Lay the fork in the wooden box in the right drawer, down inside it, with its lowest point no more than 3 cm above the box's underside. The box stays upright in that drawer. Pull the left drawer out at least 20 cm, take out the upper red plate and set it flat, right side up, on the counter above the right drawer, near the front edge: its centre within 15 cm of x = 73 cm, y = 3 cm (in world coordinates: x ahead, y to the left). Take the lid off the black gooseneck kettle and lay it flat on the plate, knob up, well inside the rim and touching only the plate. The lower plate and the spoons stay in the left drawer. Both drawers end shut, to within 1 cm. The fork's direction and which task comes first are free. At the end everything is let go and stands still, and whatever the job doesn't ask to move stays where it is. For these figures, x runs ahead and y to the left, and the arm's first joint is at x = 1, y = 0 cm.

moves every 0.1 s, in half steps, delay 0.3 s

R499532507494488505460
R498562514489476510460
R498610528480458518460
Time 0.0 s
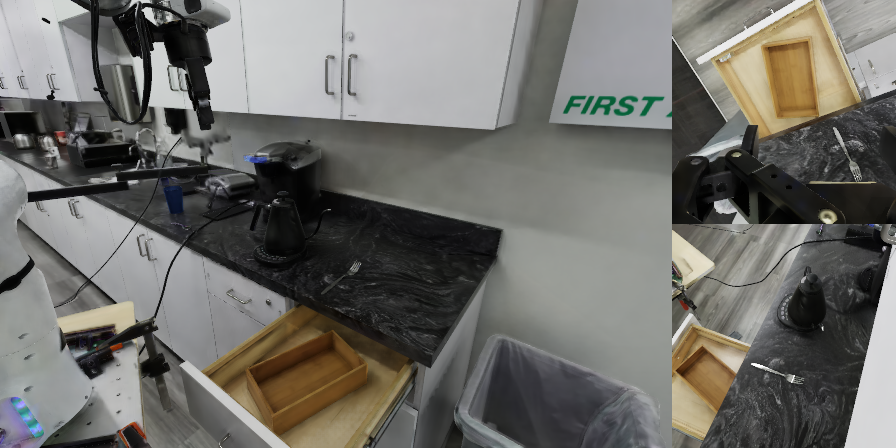C521 R440518411518597486460521589086e352460331

R501644539475444523460
R502666547472438524465
R504676551471436523474
R501676555473438517484
R499674558477440513493
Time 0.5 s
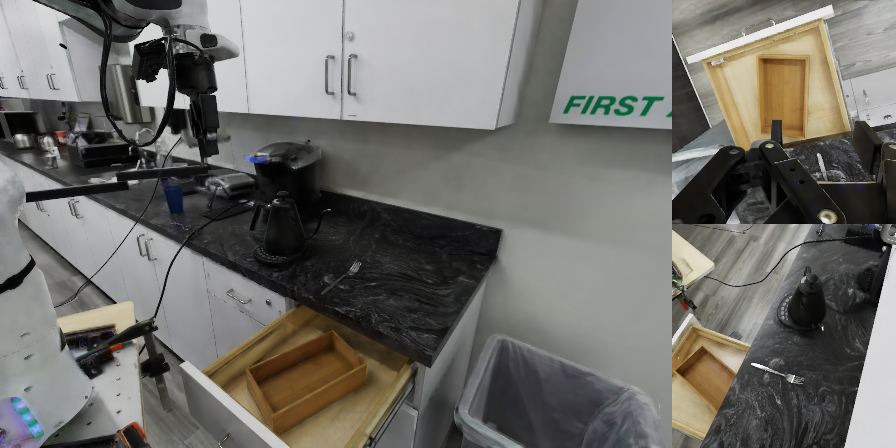C521 R438536415511597478439524575046e359457336

R494670562483444506500
R491668566487446500500
R488666569491450491500
R484666574496456486500
R477666579503464479500
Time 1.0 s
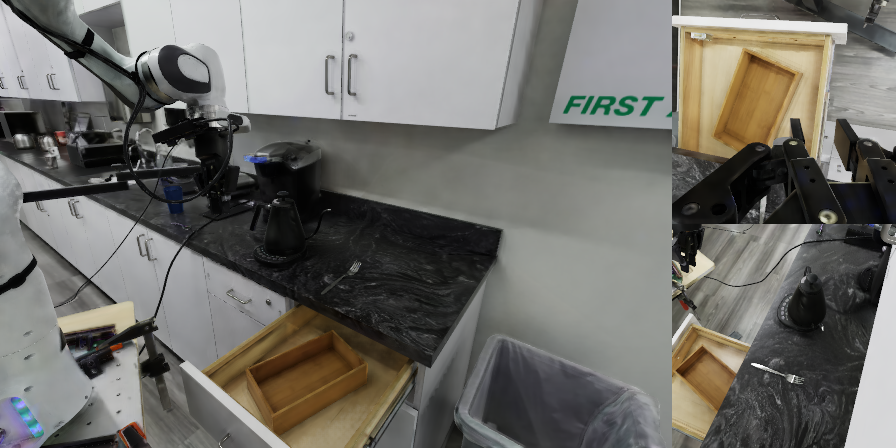C521 R437569424514594468415528544030e378453351

R473666583508470474500
R466666589515474471500
R462668593519478469500
R461666600521480466500
R463668606521482464500
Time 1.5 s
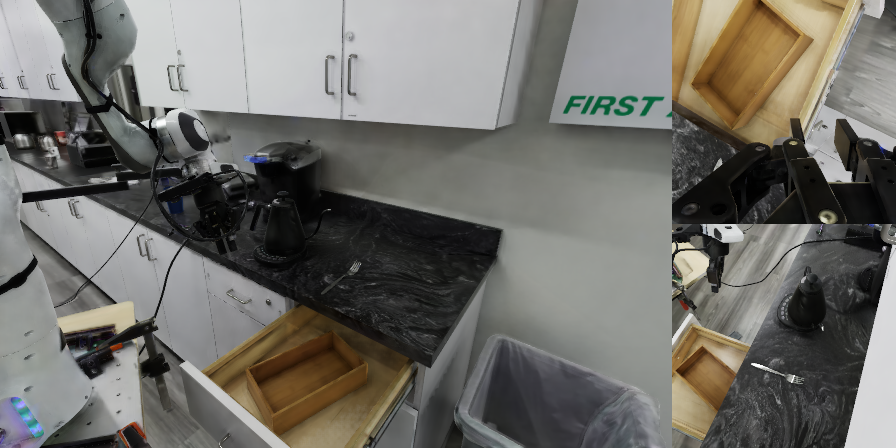C521 R434601437540588475413545519030e398459373

R463666610510480460500
R466662611500478453500
R460652618488476446500
R456648622477474442500
R453634621468474442500
